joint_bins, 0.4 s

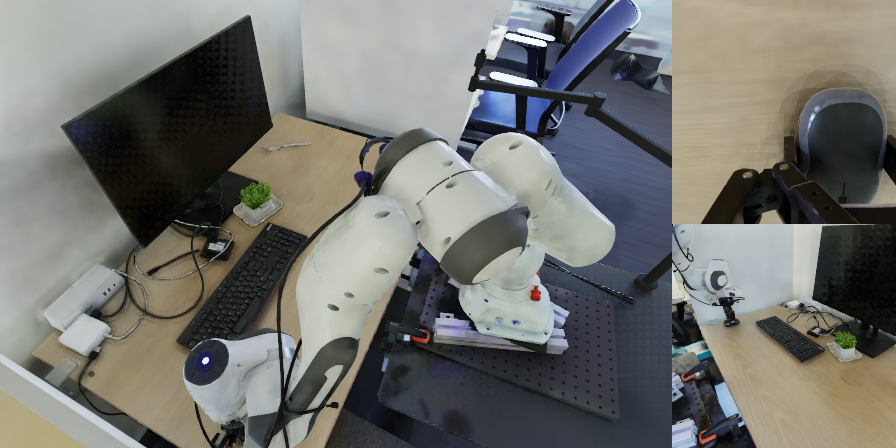R joints 57 45 -9 -105 13 150 42, 423 470 16, 0 1 -100, 5 100 1, 60. Camera 157 602 930, 26 -61 -75, -92 -39 0

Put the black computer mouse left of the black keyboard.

127 128 129 128 127 128 129 61
